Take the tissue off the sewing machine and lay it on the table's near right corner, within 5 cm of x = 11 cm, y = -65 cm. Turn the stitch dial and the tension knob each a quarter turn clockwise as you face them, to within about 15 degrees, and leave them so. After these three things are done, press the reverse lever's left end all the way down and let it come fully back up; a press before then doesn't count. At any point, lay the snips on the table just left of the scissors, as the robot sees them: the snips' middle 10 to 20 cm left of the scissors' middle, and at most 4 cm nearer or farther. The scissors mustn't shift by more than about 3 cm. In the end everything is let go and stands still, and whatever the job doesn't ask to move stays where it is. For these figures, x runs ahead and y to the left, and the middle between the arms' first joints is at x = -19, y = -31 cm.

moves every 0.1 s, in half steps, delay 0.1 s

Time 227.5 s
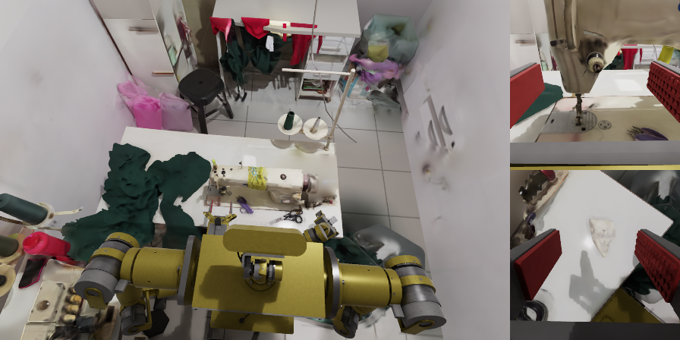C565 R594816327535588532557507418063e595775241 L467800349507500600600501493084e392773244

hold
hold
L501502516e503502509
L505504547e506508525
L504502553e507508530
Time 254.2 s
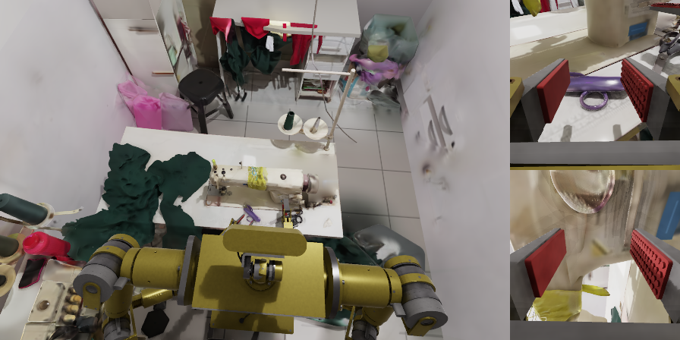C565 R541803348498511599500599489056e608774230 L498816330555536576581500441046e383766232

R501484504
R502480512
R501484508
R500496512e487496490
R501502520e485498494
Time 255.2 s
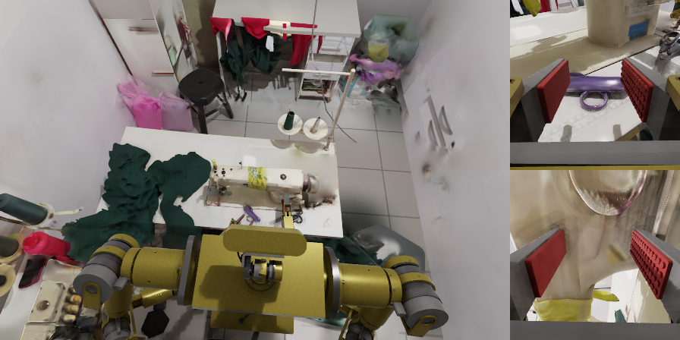C565 R541800354498512599500599488056e604772226 L498816330555536576581500441046e383766232

R500514500
R500512500
R500508500
R500508500
R500510500
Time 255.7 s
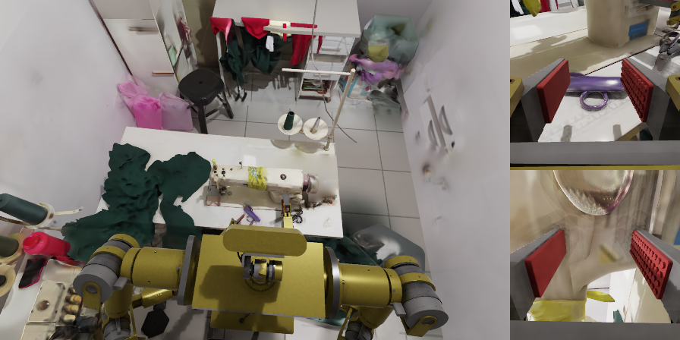C565 R541802354498511599501599489056e604773227 L498816330555536576581500441046e383766232

R500508500
R500508500
R500508500
R500508500
R500506500
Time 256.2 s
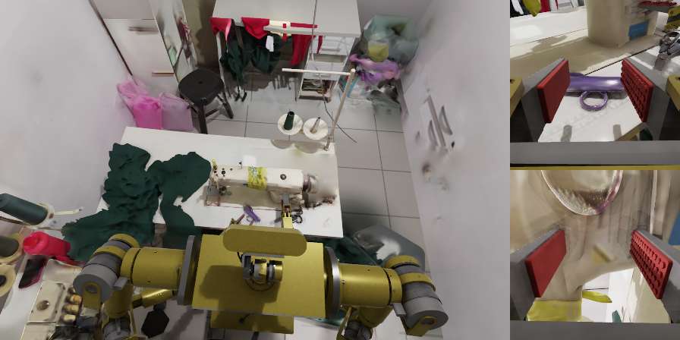C565 R541804354498511599500599489056e604773228 L498816330555536576581500441046e383766232

R500506500
R502506500
R502506500
R500506500
R500506500
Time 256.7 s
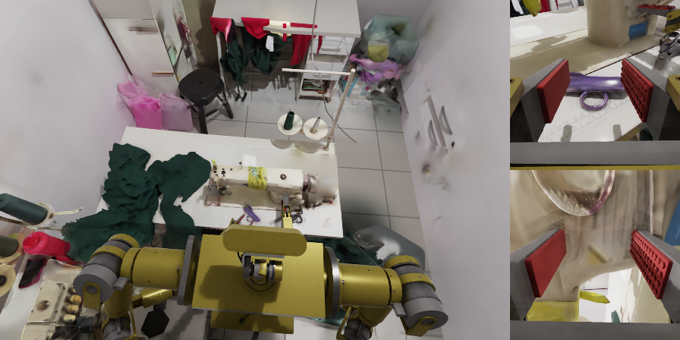C565 R541805354498511599500599489056e604773229 L498816330555536576581500441046e383766232

R500506500
R500506500
R500506500
R500506500
R500506500
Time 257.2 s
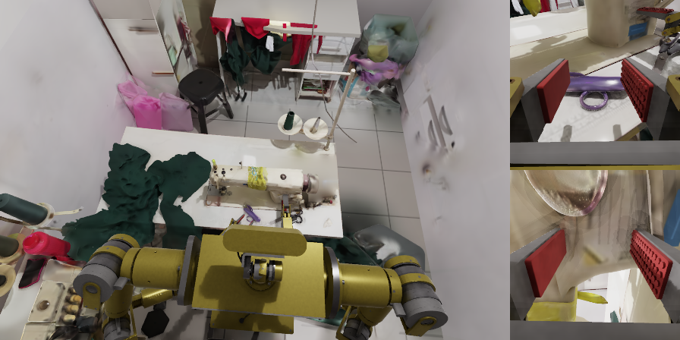C565 R541807354498511599500599489056e604774229 L498816330555536576581500441046e383766232

hold
hold
hold
hold
R498480489e502496486
R495430469e506486452
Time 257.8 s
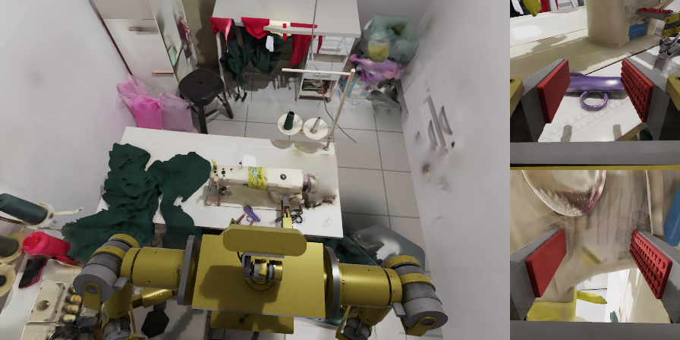C565 R541806354498511599500599489056e604773228 L498816330555536576581500441046e383766232

R499396457e507476430
R508416465e507478442
R507466483e504490472
R501496496
hold
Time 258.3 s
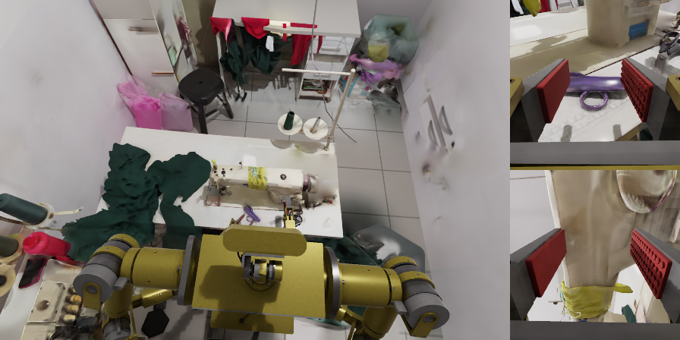C565 R541790347499511599500599489056e605770218 L498816330555536576581500441046e383766232

hold
hold
R504504501501500484518
R508508499501500468518
R510508500502500464514
R510510500500498464500
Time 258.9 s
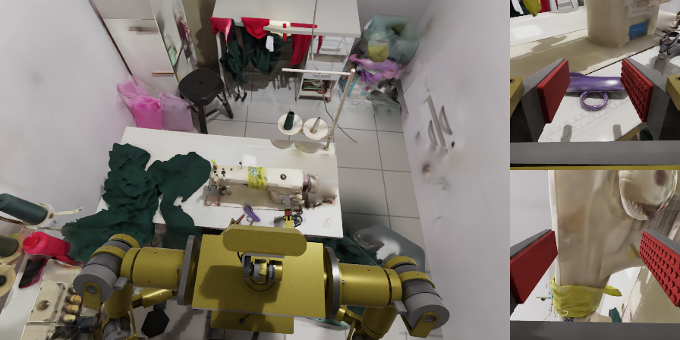C565 R542791347499511599516598489071e604769217 L498816330555536576581500441046e383766232

R510510500499498465500e486492484
R510508500501500466500e484492485
R511510498502502464500
R510508500500500464500
R510510500499500465500
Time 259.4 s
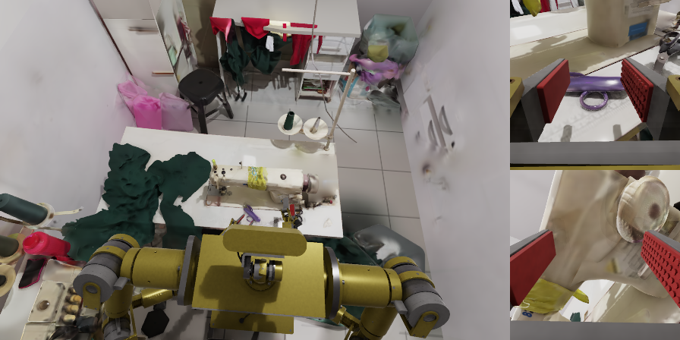C565 R545793347502510600550586490072e601768215 L498816330555536576581500441046e383766232

R510510500501500466500
R508510499500498464500
R508508499500500464500
R508508499501500466500e506506511
R510510500501500466500e512508514
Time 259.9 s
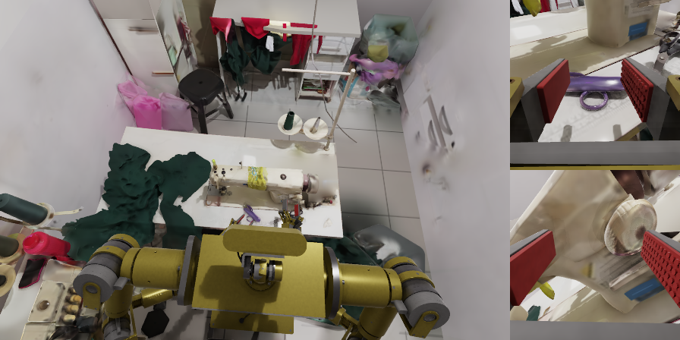C565 R548796346505508600576564491072e600767214 L498816330555536576581500441046e383766232

R508508499502498464500
R508508499500498464500
R510510500500500464500
R508510499502500464500
R508508499501500466500
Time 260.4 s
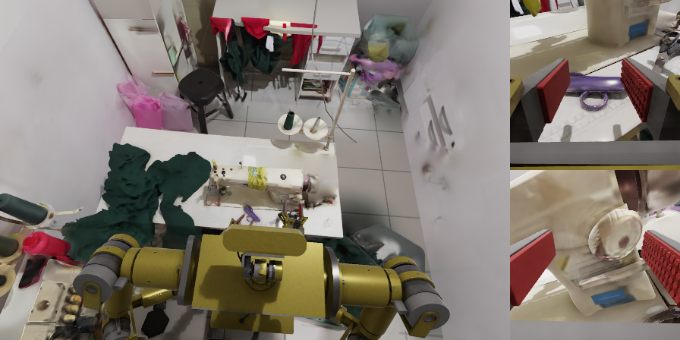C565 R550798346506505600594533493072e601768215 L498816330555536576581500441046e383766232

R510508500499500465500e509506509
R510508500500500464500e512508512
R508508499502498464500
R508510499502500464500
R510510500500500464500
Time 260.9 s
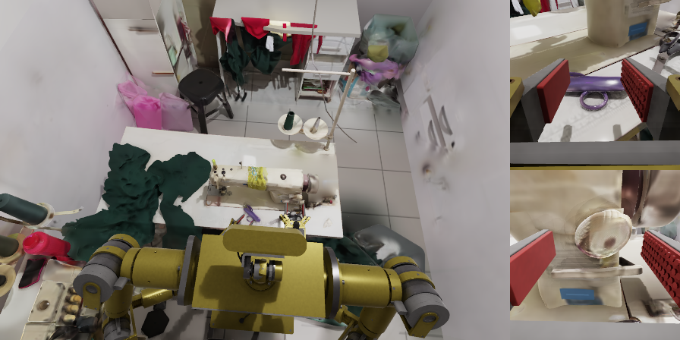C565 R553800346507502600600499493072e602769217 L498816330555536576581500441046e383766232

R507506507499500482500
R502500512e511510520
R500500512e513510522
R498500512
R500500510
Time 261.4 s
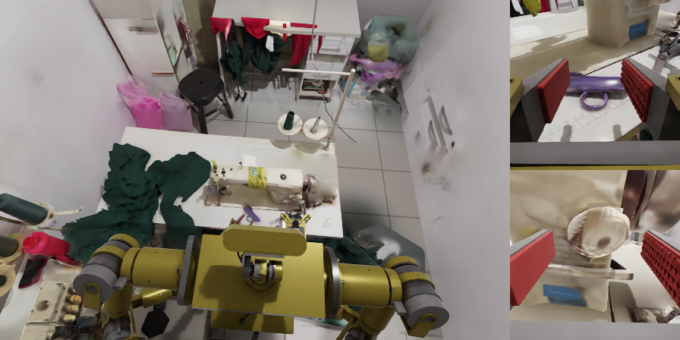C565 R554801348507501600599487493072e603770220 L498816330555536576581500441046e383766232

R500498510
R501498508
R501500508
R501500508
R501500506e510506514
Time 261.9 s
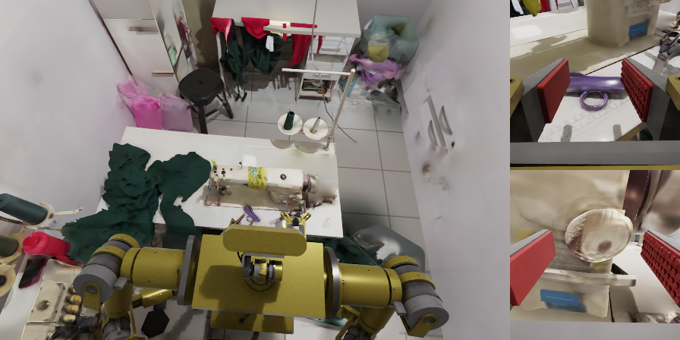C565 R554801350507501600599486493072e604771221 L498816330555536576581500441046e383766232

R501500504e510506514
R497500506
R499500506
R501500504
R501500504
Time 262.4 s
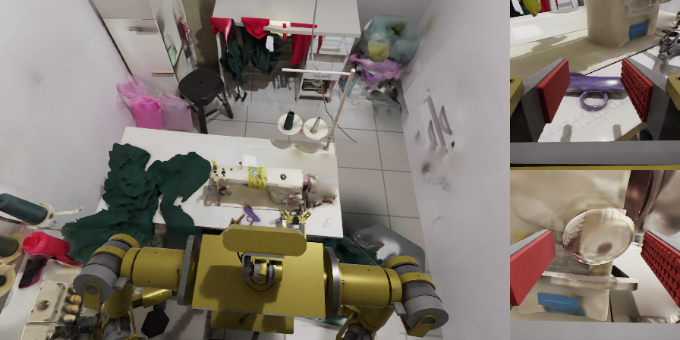C565 R554801352507501600599486493072e604772223 L498816330555536576581500441046e383766232

R499500504
R499498504
R501500504
R501500506e510504514
R499500506e510506514
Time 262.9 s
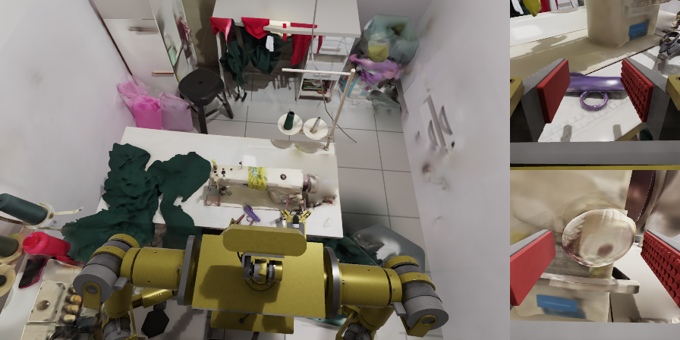C565 R554801353507501600599486493072e605772224 L498816330555536576581500441046e383766232

R499500504
R500500502500500500481
R500500500500500500481
R500500500500500500486
R500500500500500500493
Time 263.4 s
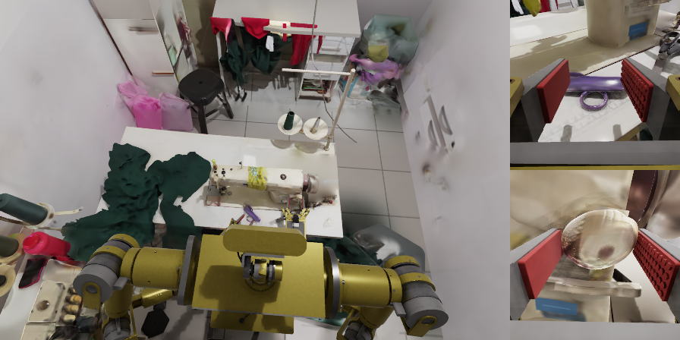C565 R554801354507501600599486493061e606773226 L498816330555536576581500441046e383766232

R500500500500500500493
R500500500500500500493
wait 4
R500500500503500529490
R500500500505500558490
R498500500504500561490
R500500500504500563490
R500500500503498535514
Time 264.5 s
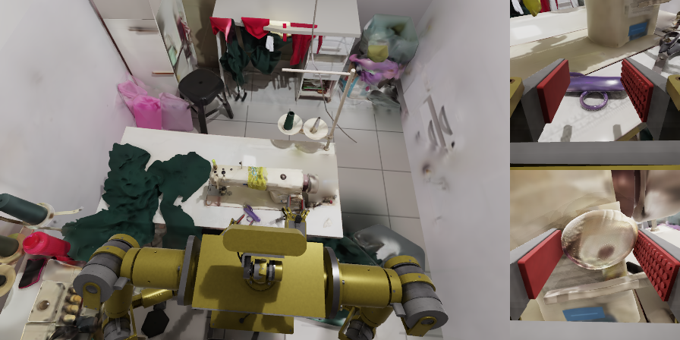C565 R554801354507501600596528493061e607773228 L498816330555536576581500441046e383766232

R498498500501498504510
R500500500500500500509
hold
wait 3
R499500494
R500500490
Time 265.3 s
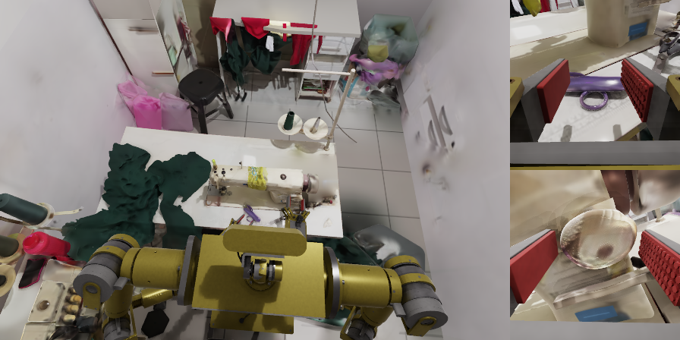C565 R554801354507501600593536494069e608773229 L498816330555536576581500441046e383766232

R498500489
R498500489
R500500490
R499500492
R499500492
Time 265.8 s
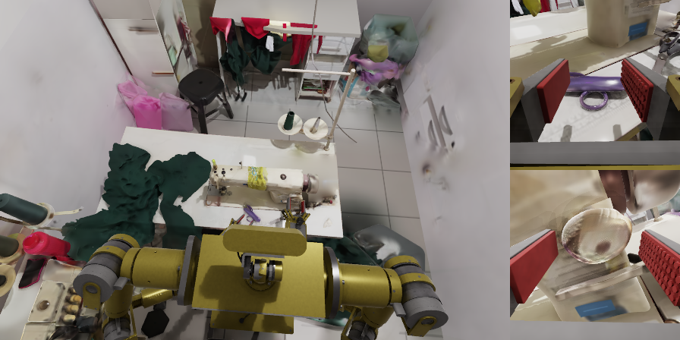C565 R554802351507501600593536493069e608773227 L498816330555536576581500441046e383766232

R499500492
R499500494
R499500494
R499498496
R499500496
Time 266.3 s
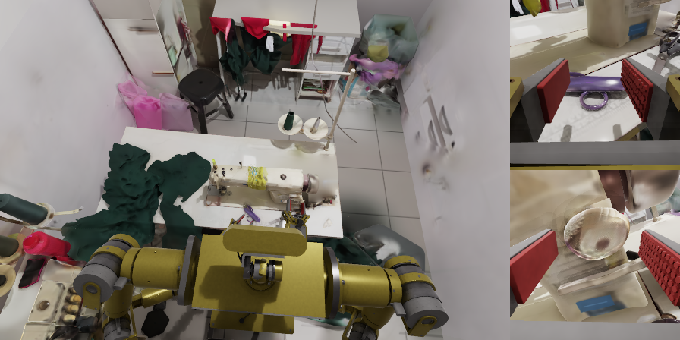C565 R554801349507501600593536493069e608773226 L498816330555536576581500441046e383766232

R501500496
R501500496
R499500494e494496489
R499500496e492496489
R501500496
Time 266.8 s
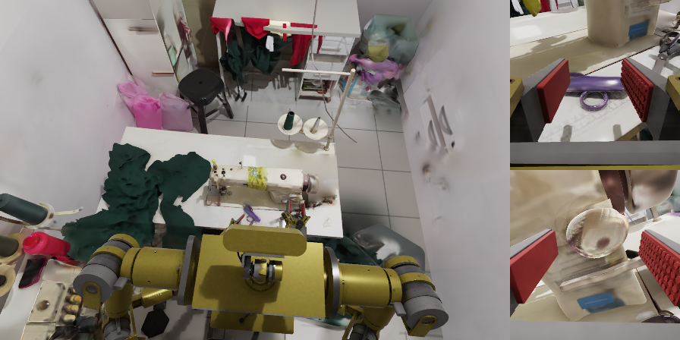C565 R554801348507501600593536494069e608772225 L498816330555536576581500441046e383766232

R499500496
R501500496
R501500496
R499500496
hold
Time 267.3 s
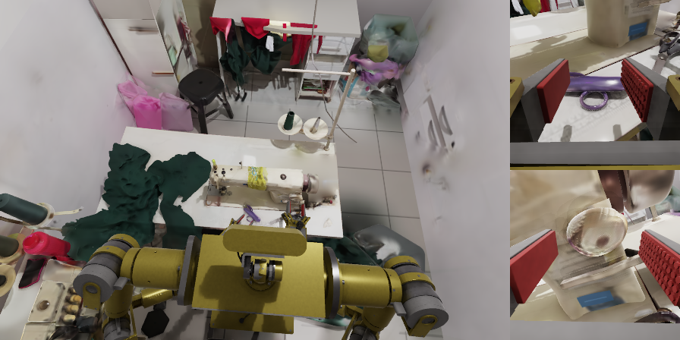C565 R554801347507501600593536493069e608772224 L498816330555536576581500441046e383766232

hold
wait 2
R496498501500500514500
R489496502499500530500
R488496502499500534500
R488496502497500534500
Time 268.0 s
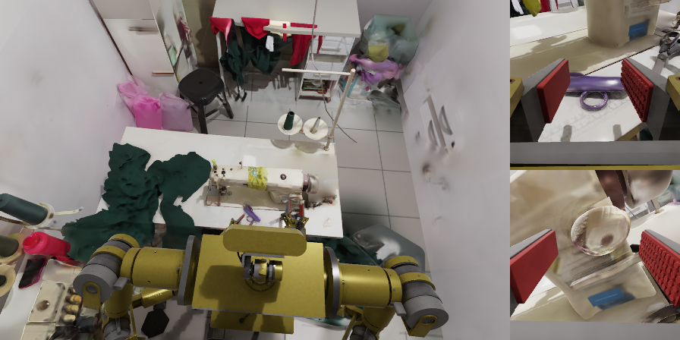C565 R553801347507502600587549493069e608772224 L498816330555536576581500441046e383766232

R488496502497500534500
R488496502499500534500
R488496502499498532500
R489494504499498532500e494496489
R489494504499500534500e488496486
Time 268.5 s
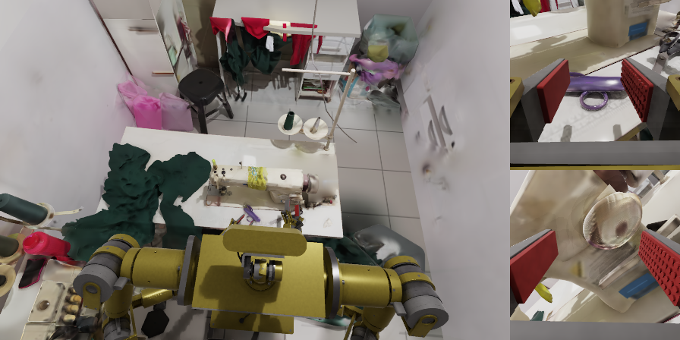C565 R549800347505506600566575492069e607772224 L498816330555536576581500441046e383766232

R489496502499502534500
R488496502499500534500
R488496502499500532500
R488494502499500532500
R488494502499498534500e496496489
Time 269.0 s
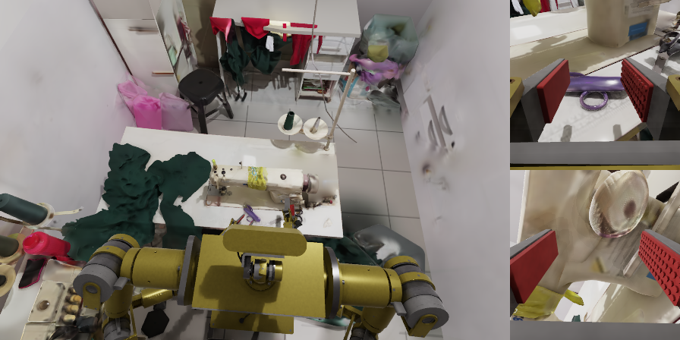C565 R546799348503509600538592490069e606772223 L498816330555536576581500441046e383766232

R488496502499498534500e494496487
R491498503497500534500
R489496504497500532500
R487494504499500532500
R490496513499500518500
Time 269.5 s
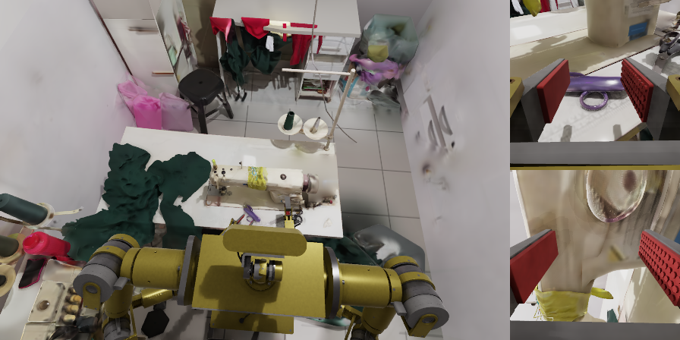C565 R542798349499511599505599489069e605771222 L498816330555536576581500441046e383766232

R493498521e482500501
R497498516e482498497
R502500514
R501502520
R501502518
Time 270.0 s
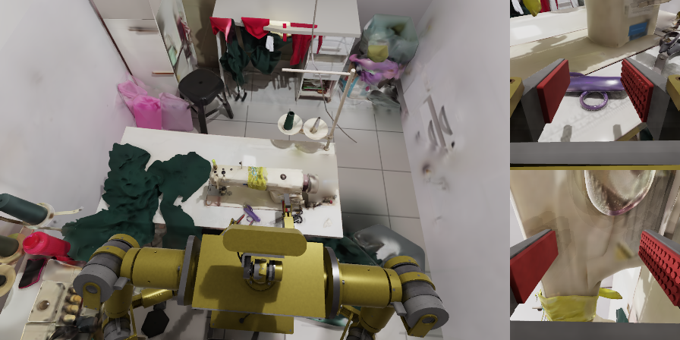C565 R541797353498512599501599488069e603772223 L498816330555536576581500441046e383766232

R501508508
R500514502
R500514500
R500512500
R500512500
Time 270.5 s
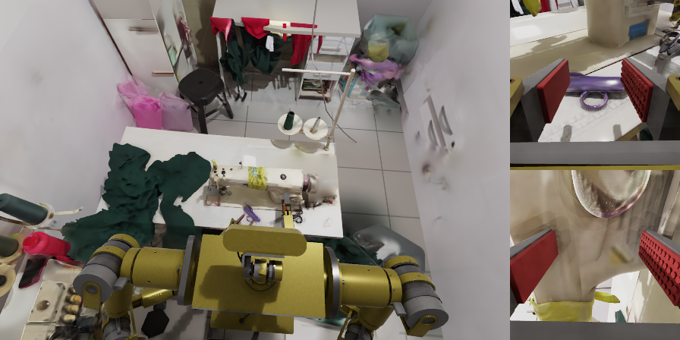C565 R541800355498511599501599489069e603772225 L498816330555536576581500441046e383766232

R500510500
R500508502
R500508500
R500508500
R500508500
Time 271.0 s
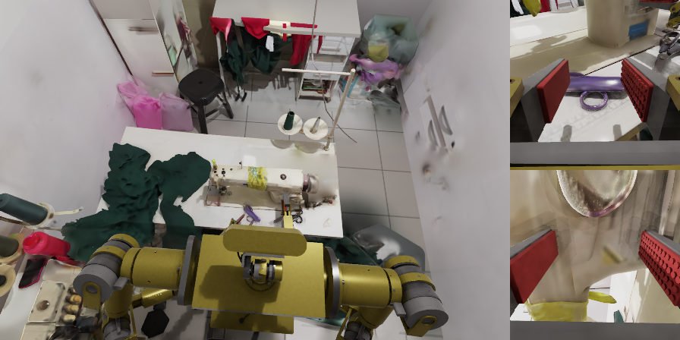C565 R541802355498511599501599489069e603773226 L498816330555536576581500441046e383766232

R502508500
R502508500
R500506500
R500506500
R500506500
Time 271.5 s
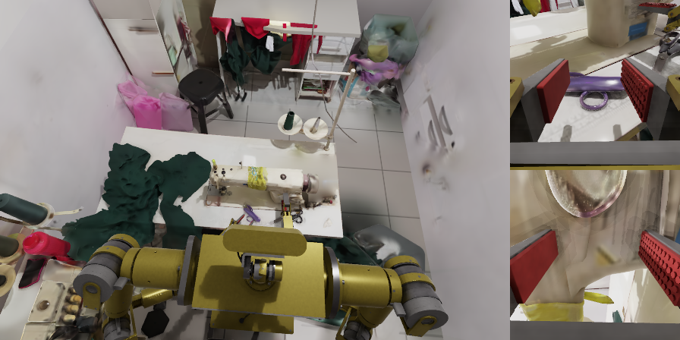C565 R541803355498511599501599489069e603773227 L498816330555536576581500441046e383766232

R500504500
R500506500
R500506500
R502506500
R500506500
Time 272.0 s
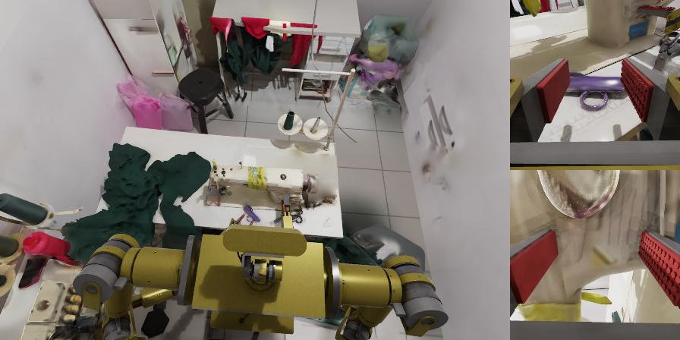C565 R541804355498511599500599489069e603773228 L498816330555536576581500441046e383766232

R500506500
R500504502
R500504500
hold
hold
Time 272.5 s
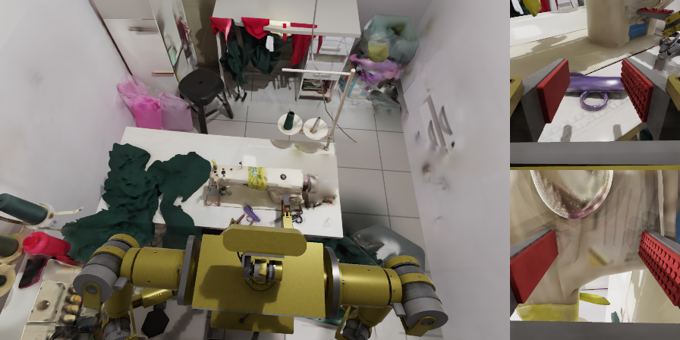C565 R541805355498511599501599489069e603773228 L498816330555536576581500441046e383766232

hold
hold
R498480489e500496488
R493434468e501486454
R497402455e503476432
R506420464e503478444
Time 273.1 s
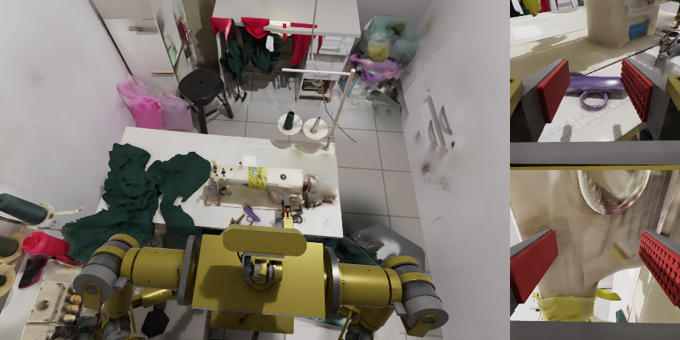C565 R541796351498511599501599489069e603772224 L498816330555536576581500441046e383766232

R506466485e502490476
R503496496
hold
hold
hold
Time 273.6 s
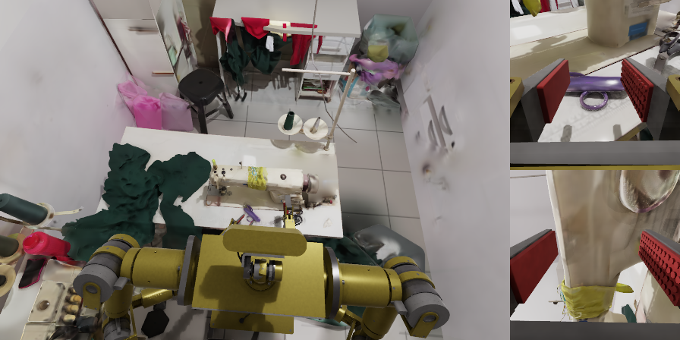C565 R541789348498512599500599488069e604769217 L498816330555536576581500441046e383766232

hold
hold
hold
hold
hold
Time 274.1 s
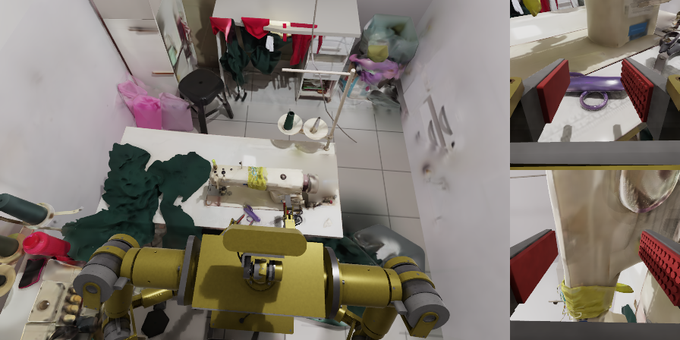C565 R541789348498512599500599488069e604769217 L498816330555536576581500441046e383766232

hold
hold
hold
hold
hold
